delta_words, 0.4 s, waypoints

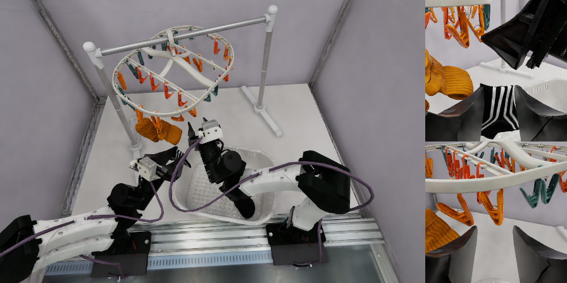R -63 566 459, -33 -31 89, 94 -2 34, 41. L -126 614 379, 55 -35 76, 81 1 -59, 37. Camera 881, -2 83 56, 100 3 0

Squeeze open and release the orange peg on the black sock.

R left 1 tipaway 0 close 1 L right 2 up 2 away 1 tipaway 0 close 37
